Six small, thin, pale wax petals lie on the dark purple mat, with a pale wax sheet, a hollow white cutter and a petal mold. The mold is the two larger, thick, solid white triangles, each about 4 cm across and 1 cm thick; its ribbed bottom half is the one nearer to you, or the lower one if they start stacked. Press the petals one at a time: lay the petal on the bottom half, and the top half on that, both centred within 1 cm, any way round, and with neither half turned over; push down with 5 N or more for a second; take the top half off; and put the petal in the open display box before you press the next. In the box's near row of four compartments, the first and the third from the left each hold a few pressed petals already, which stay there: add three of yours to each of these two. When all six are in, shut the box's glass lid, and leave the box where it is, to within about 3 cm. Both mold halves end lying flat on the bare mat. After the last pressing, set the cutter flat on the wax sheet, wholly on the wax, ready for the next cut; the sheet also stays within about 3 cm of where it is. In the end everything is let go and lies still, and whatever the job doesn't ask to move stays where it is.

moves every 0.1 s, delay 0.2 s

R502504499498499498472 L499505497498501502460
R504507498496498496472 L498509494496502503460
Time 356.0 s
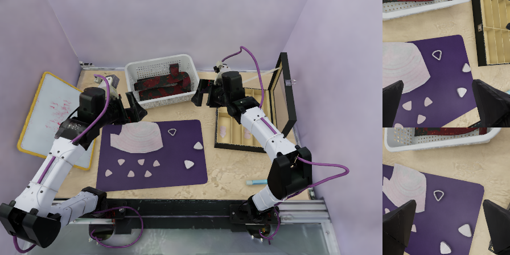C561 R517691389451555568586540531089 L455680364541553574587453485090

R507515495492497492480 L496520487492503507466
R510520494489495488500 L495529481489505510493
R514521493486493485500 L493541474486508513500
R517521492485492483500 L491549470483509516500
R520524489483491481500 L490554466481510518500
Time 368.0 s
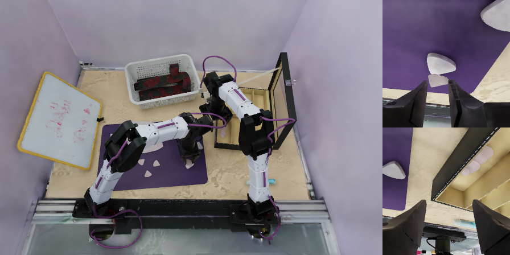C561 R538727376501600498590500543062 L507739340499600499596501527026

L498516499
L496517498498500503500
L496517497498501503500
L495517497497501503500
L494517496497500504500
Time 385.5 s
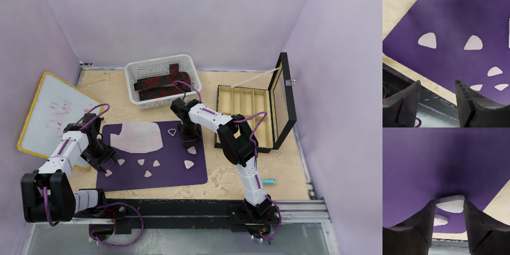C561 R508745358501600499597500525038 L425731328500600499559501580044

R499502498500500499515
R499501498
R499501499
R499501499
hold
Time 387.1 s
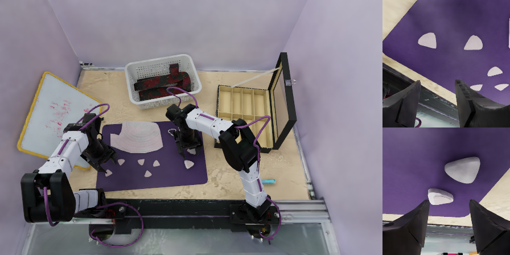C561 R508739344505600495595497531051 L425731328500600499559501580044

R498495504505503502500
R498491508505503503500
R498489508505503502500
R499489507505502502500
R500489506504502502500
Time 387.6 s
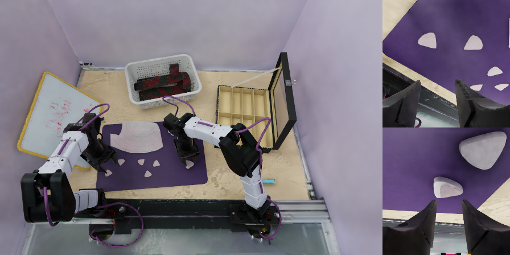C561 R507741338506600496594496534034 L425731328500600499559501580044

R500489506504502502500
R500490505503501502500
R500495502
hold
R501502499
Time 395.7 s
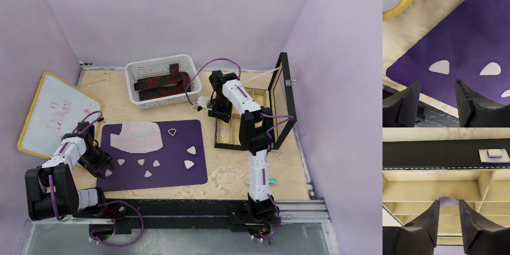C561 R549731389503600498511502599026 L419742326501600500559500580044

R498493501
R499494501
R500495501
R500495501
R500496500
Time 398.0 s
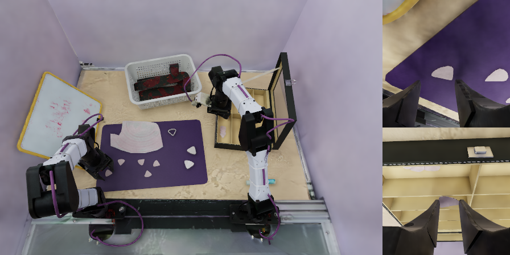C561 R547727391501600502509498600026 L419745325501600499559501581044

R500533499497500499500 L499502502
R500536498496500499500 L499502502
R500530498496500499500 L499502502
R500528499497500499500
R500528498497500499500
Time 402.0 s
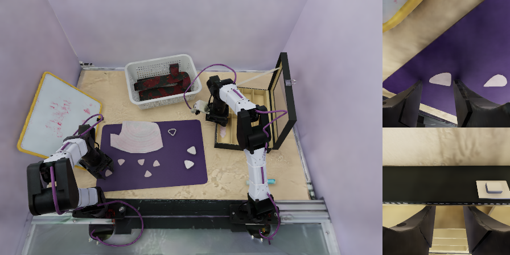C561 R547741391501600498510502600035 L419747326501600500559500581040

L500502500500499500488
L500502500500499500488
L500502500500499500494
L500502500500499500488
L500502500500499500494
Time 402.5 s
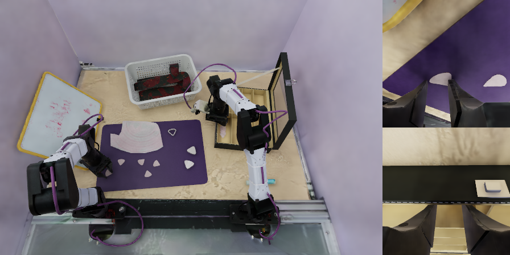C561 R547741391501600499510501600034 L419747326501600500559500580026

L500502500500499500494
L500496500500499500494
L500489500500499500504
R500495500 L500482500
R500488500 L500476501
R500482500 L510471503501503500500
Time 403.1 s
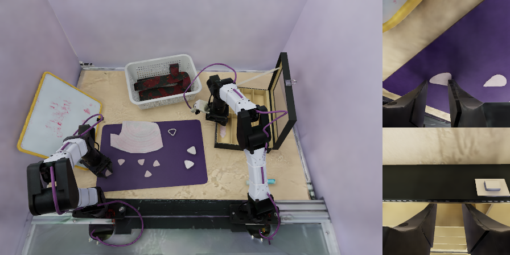C561 R547740391501600498510502600034 L419747326501600500559500580026

R500479499 L520470505501507500500
R501479498 L542475505499509500500
R501478497 L558480505498510500500
R501477496 L569485507498509501500
R501477496 L572489508498506501500
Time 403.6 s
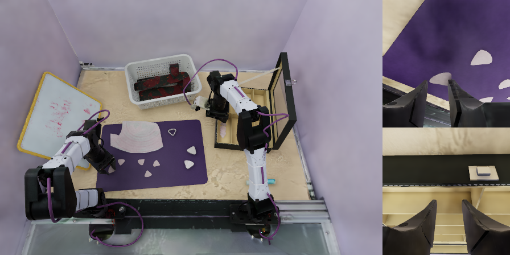C561 R546734392501600499509501600034 L426740328501600501568498574026

R504483492499500499527 L573490511499504501500
R506489489499500499527 L573490513501504501500
R506494489499500500520 L574489515502504501500
R505494490 L575489515502506500500
R503494493 L575490515502506500500
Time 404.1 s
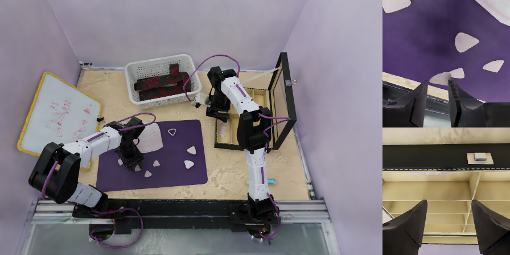C561 R547729392501600499509501600060 L455738330500600497581501559026

R501495495 L574490514502507501500
R501497495 L573490511502508501500
R501497495 L572489509501510502500
R501497495 L565492507500509503500
R500497498 L560494505500509504500
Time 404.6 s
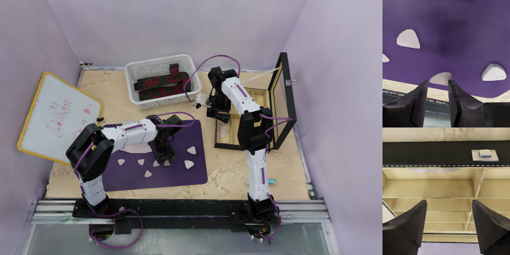C561 R547728390501600498509502600060 L486737336502600499589499546026

L540501501500508504500
L523504497499507504500
R499502501 L506502495499505504500
R499502501 L500496497500503504500
R500502501 L500492498501503502500
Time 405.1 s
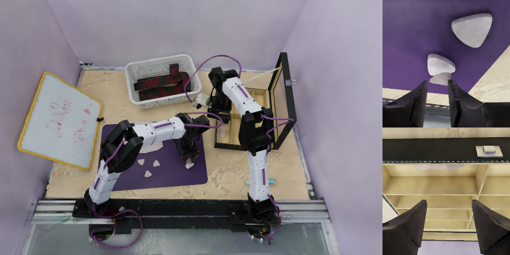C561 R547727389501600498509502600060 L506740340502600499593499536026

L501491498
L501491498
L501491498
L501492498
L500495498
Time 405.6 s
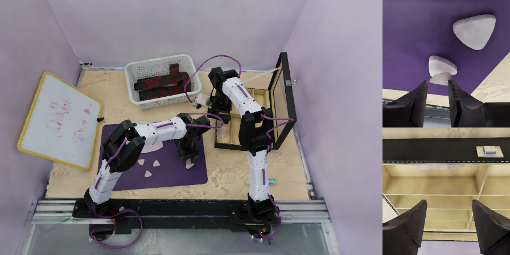C561 R547727389501600498509502600060 L506740339500600498594501535026

L499497499
L499498500
L500498501
L501498501
hold
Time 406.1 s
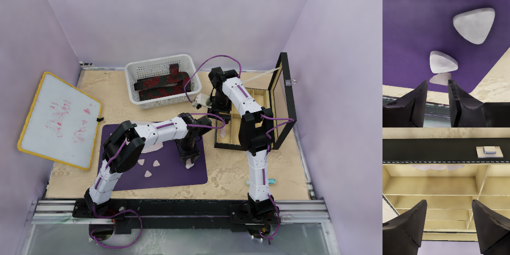C561 R547727389501600498509502600060 L506739339498600498594502533026

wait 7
L500503500
L499507499
L498510499
L497513498
L497513498
L498512499
L498510499
L497510498
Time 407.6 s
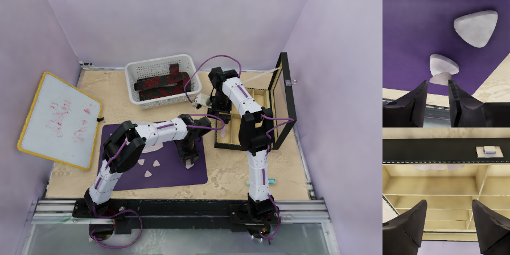C561 R547727389501600498509502600060 L506741339499600499594501533026

L496510497
L496509497
L496508497
L495508497
L496507498499499501514
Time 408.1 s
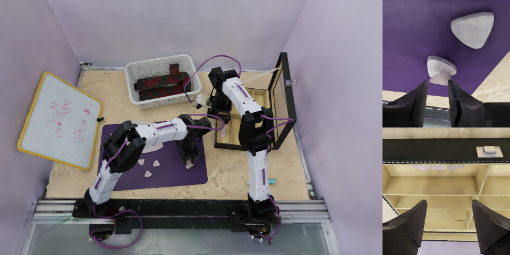C561 R547727389501600498509502600060 L506741339500600499594500533026

L498505499499499501512
L500502500500499500510
hold
hold
hold
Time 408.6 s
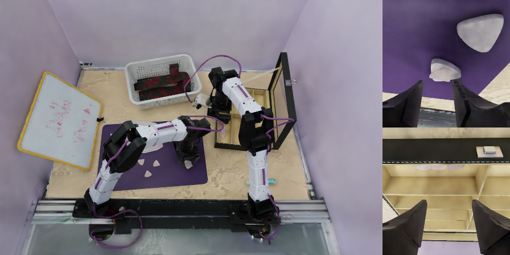C561 R547727389501600498509502600060 L505743338499600499594502533038

L499495500
L499489500
R497500498500502499500 L499483500
R494500495500505499500 L500478501
R487501490500511499500 L493472500500503500500
R482501485500516500500 L485469499501506499500
R473499481501522500500 L464471495501509499500
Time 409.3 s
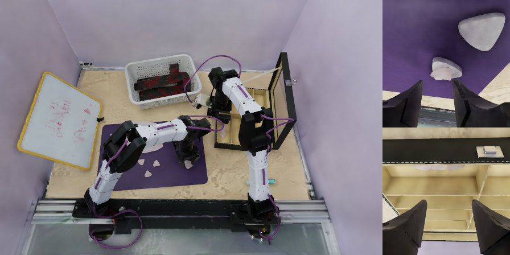C561 R547727389501600498511502599060 L505742338498600498594503533038

R469497478502526500500 L446474491500511499500
R467493478503529500500 L430481489500512500507
R467491477503531500500 L429486492501514499507
R467488478504532501500 L431490492501516498505
R467488478505533501500 L433492492502518498500
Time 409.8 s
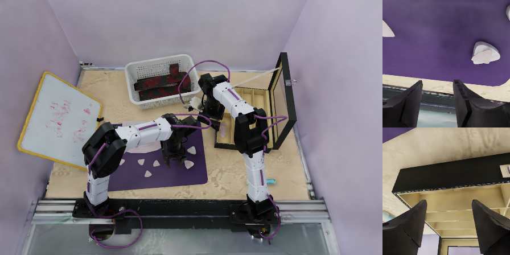C561 R538731381503600495532504595060 L488734333497600497597504525042

R467489478505533501500 L437493493502516498500
R466490478505533501500 L440494494502515498500
R467493479505533501500 L455495496501514498500
R467495480505533501500 L467498498501514499500
R467498480505533501500 L483499500500511499500
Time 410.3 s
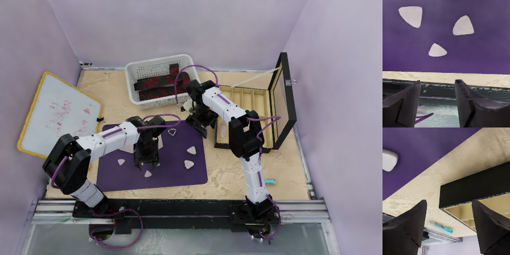C561 R526732371504600494562503579060 L462732329498600498599502512044

R466500481506533502500 L491501499500508500500
R466503481506533502500 L496500501500505500500
R466505483506533502500 L498499501500503500500
R471504489506531502500 L499499501
R476504495506529502500 L499499501
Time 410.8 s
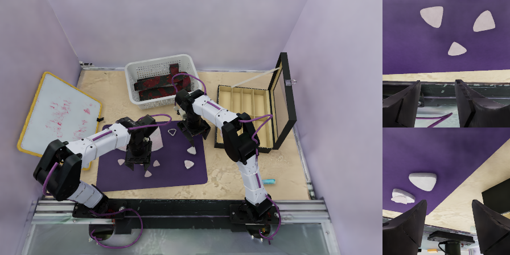C561 R516737361504600494584500554060 L456731328499600498600501502044

R484501500506524502500 L499499501
R489500503505520502500 L499499501
R492497503505513502500
R494494504504508502500
R495492504504505502500
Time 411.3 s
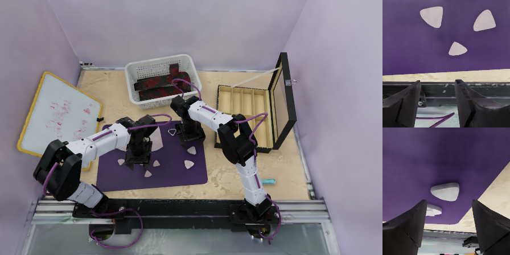C561 R510741357504600495596498529060 L456731328499600498600501500044

R495491504504504502500
R496491504504503502500
R496490503504503501500
R497490503503502501500
R498491503503501501500
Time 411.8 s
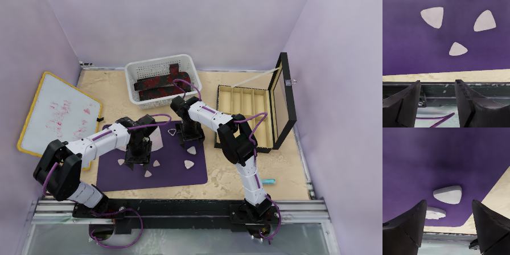C561 R509742357503600496597498525060 L456731328499600498600501500044

R498494502
R499497501
hold
hold
hold
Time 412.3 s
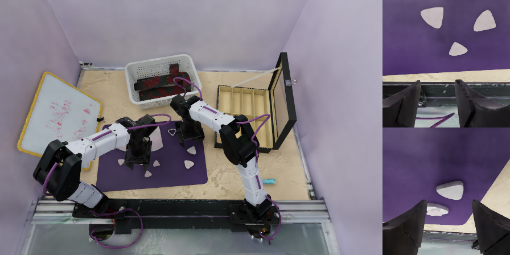C561 R508740358501600498597500523060 L456731328499600498600501501044

hold
R500503501
R500505500
R500508500
R500511500
R501514499
R502516498
R502517498
R502517498
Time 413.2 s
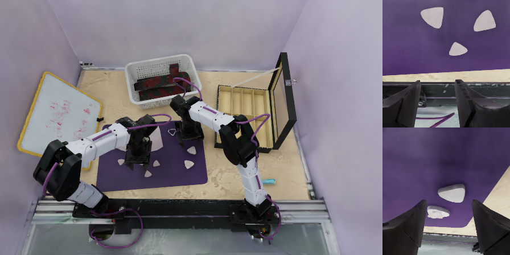C561 R508741358500600499597500523060 L456731328499600498600501501044

R502514498
R502513498
R503512497
R503512497498499498500
R503511497498499498500
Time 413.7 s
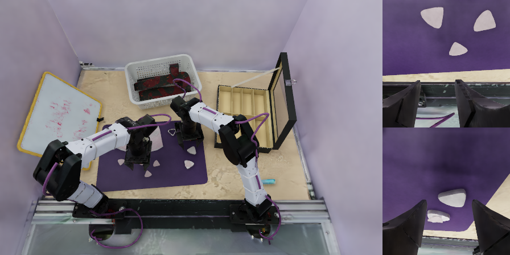C561 R507742358499600500597501523060 L456731328499600498600501501044

R503511497498499498500
R503510497498499498500
R503510497498499498500
R502508498
R502506498
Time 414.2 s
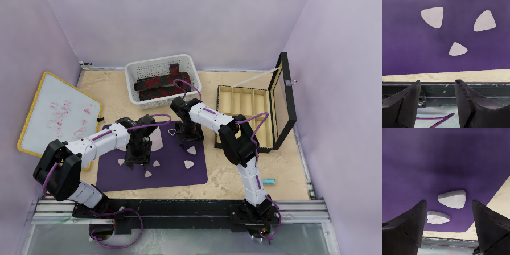C561 R508743358499600500597501523060 L456731328499600498600501501044

R501503499
hold
hold
hold
R500499501500499500465
R500499501500500500465
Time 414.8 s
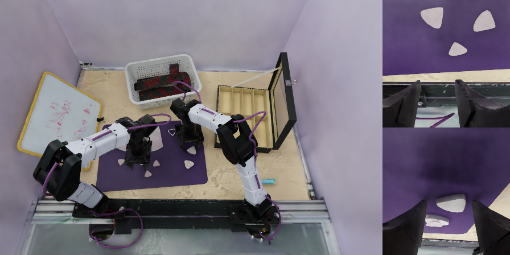C561 R508745357501600498597500524060 L456731328499600499600501501044

R500499501500500500474
R500499501500500500488
R500499501500500500488
R500499500500500500488
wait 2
R499493501
R499487501
R499482502
R499476502
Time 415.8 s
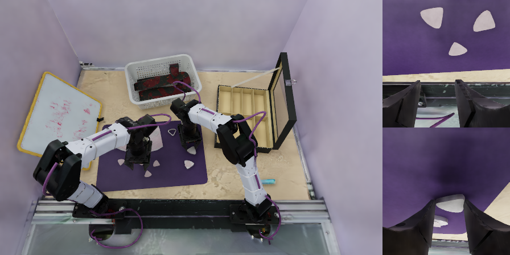C561 R508745357501600498597499524038 L456731328499600499600501501044

R497474492
R496472482501502501490
R493475464
R491477451502504501490
R493485453502505501490
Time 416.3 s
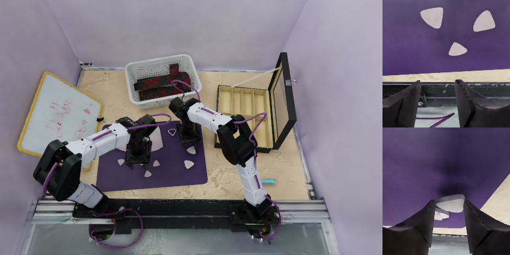C561 R507742355502600497597499525038 L456731328499600499600501501044

R492493467503506502490
R495497486503507503490
R497496497503506503490
R498492502503505503490
R498491503503505503490
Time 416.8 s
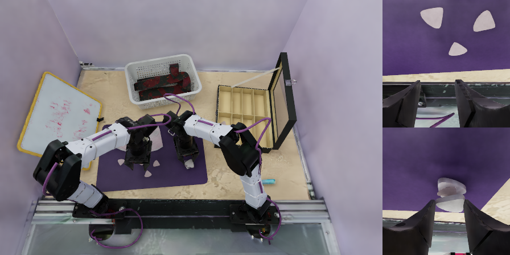C561 R506740339504600495597497526038 L456731328499600499600501501044

R499490503503504503490
R500490503503504503490
R500491502502503502490
R500493501502502502490
R500498500
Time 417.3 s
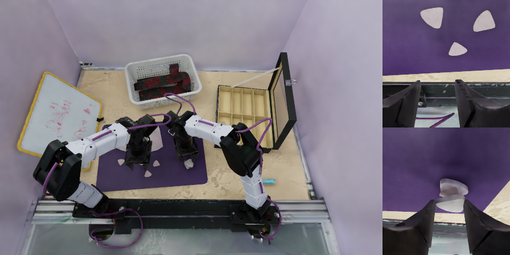C561 R505739340502600497597498523038 L456731328499600499600501501044

hold
R501502500
hold
hold
R500506500500498499490
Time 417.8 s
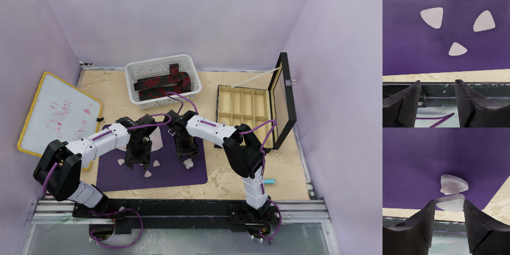C561 R505738340501600499598500522038 L456731328499600499600501501044

R500511500500496499490
R500514500499496499490
R501515500499496499490
R501513500499497499490
R501512498499497499490
R501511498498497498490
R501509498498497498490
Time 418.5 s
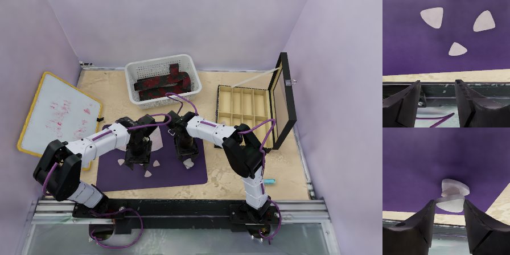C561 R504740340500600500597500522038 L456731328499600499600501501044

R501508499498497498490
R501508499498497498490
R501508499498498498490
R500506500
R499505500
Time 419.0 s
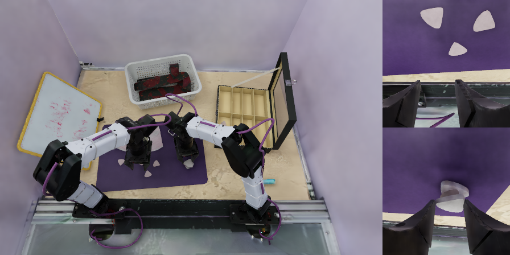C561 R505741340501600499597500523038 L456731328499600499600501501044

R498505501
R498507501
R498510502
R499513502
R499514502
R498513501
R498513501
R498513501
R498513501
R498513501
R498513501
R498513502
R499513502
R498513502
R498513501
R498513501
R498513501
R498513502
R498513501
R498513502
R498513501
R498513502
R498513501
R498513502
R498513502
R499508502
R498503501
R498498501
R498493501
R499487505
R500481509
R502479524
R506481536
R511493543
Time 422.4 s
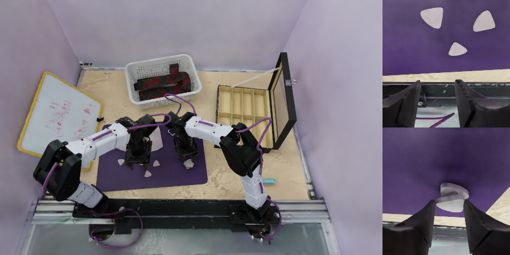C561 R504740341501600498597499525038 L456731328499600499600501501044

R513505542
R511514525
R506516513
R502511504
R499507503
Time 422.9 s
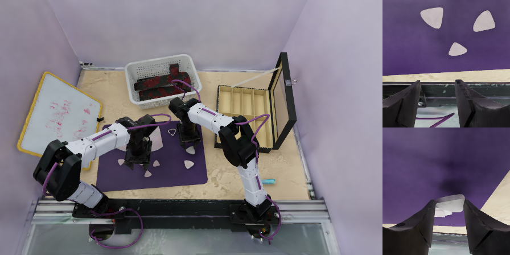C561 R508742356501600498597499523038 L456731328499600499600501501044

R499506502
R499507501
R501507499
R502508498
R502506497
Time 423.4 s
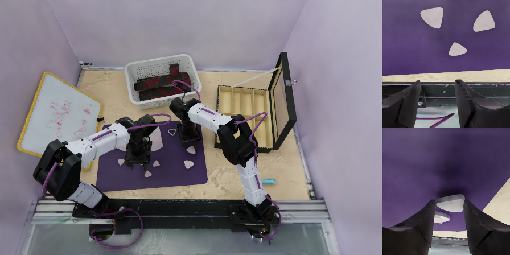C561 R507744357501600499597500524038 L456731328499600499600501501044

R502505497
R502504497500500500517
R502504497499500500517
R502502498499500500515
hold
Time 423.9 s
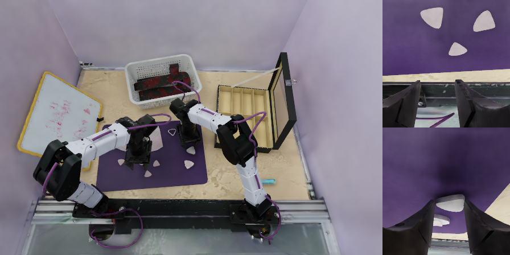C561 R508745357501600498597499524045 L456731328499600499600501501044

hold
R498499500
hold
R499491500
R499484500
R499477501
R498470501
R495466491502497501500
R493466479502494500500
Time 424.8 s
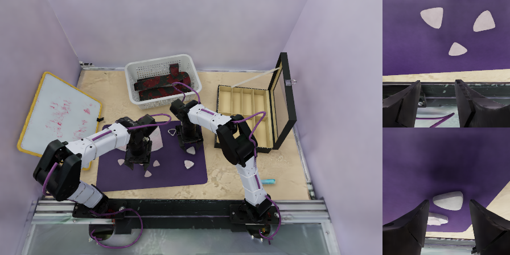C561 R508745356502600497597499525053 L456731328499600499600501501044

R492473461502493500500
R489481447503492499500
R494494450502493498480
R493502466503496499480
R495501488504500501485
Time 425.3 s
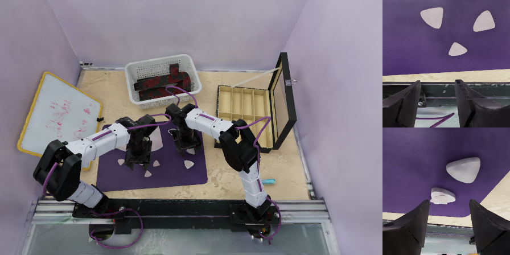C561 R506739344504600496594498534051 L456731328499600499600501501044

R497498500505502502500
R498493505505503502500
R499491505505503502500
R500491504504503501500
R500490503504503501500
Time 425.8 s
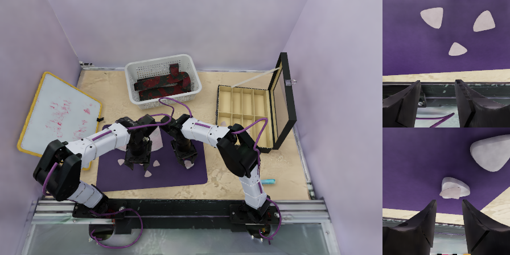C561 R505742338505600496592497538034 L456731328499600499600501501044

R500491502503502501500
R500493501
R501498500
R502501499
R502502499
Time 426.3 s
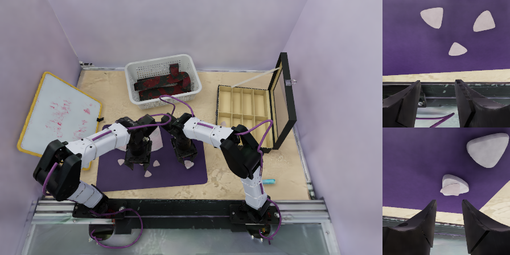C561 R504739339503600500593497536034 L456731328499600499600501501044

R501502499
R501502499
R500502499
R501502499
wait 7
R500506499
R500510498
R500512498
R499513500
R497513502
R496510503
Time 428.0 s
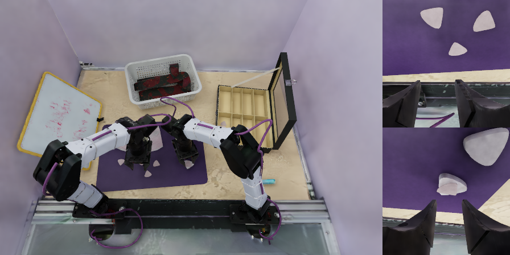C561 R506740338505600499593496536034 L456731328499600499600501501044

R496508503
R496505503
R497505503
R497505502
R497504502
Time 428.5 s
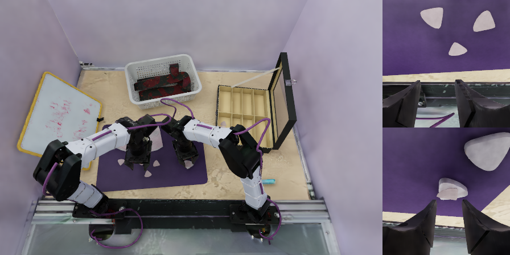C561 R506742338505600499593496536034 L456731328499600499600501501044

R497504501
R498503501
R499504501
R500506501
R500506500
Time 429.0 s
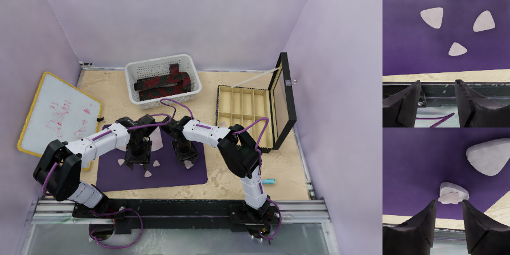C561 R505743338504600499593496536034 L456731328499600499600501501044

R500504499
R500502499
R500502500
R500502500
R500502500
R500502500
R500502500
R500502499
R500502499
R500502500
R500502500500500500494
R500502500500500500494
R499502499500500500488
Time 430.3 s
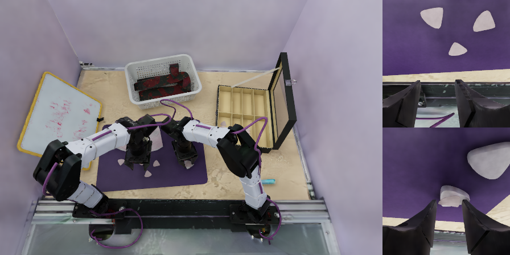C561 R505744338504600500593496536034 L456731328499600499600501501044

R498502500500500501488
R498502499499500501494
R498502500499500501488
R499502500499500501488
R499502499499500501494
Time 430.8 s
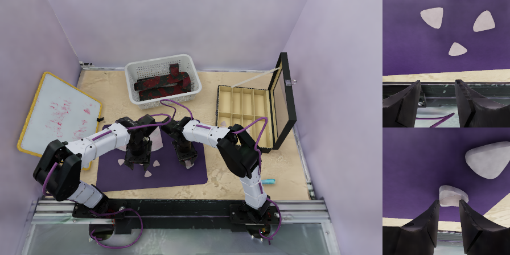C561 R506744338505600500593496536026 L456731328499600499600501501044

R499502499499500501494
R498495499500500500494
R499489499500500500504
R499482500
R499476500
R499466502500495501500
R499458503500490502500
